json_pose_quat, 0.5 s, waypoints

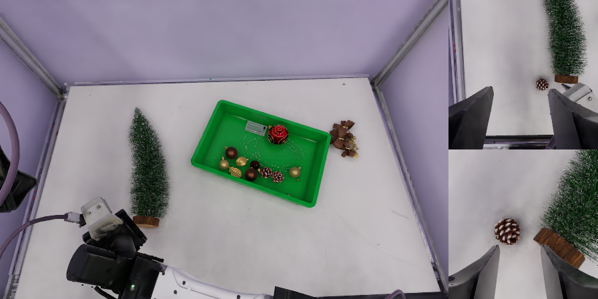R 245 256 101, 66 47 -59, 57 -82 -2, 42. L 296 349 358, 71 -1 -71, -3 -100 -1, 59. Camera 153 3 758, 41 -2 -91, -4 -100 0
{"right": {"position": [0.245, 0.256, 0.101], "rotation": [0.143, -0.851, -0.261, -0.432], "gripper": 0.042}, "left": {"position": [0.296, 0.349, 0.358], "rotation": [0.002, 0.924, -0.013, 0.382], "gripper": 0.059}}

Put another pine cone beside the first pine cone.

{"right": {"position": [0.300, 0.051, 0.122], "rotation": [0.130, -0.854, -0.402, -0.303]}, "left": {"rotation": [0.002, 0.924, -0.013, 0.381], "gripper": 0.058}}
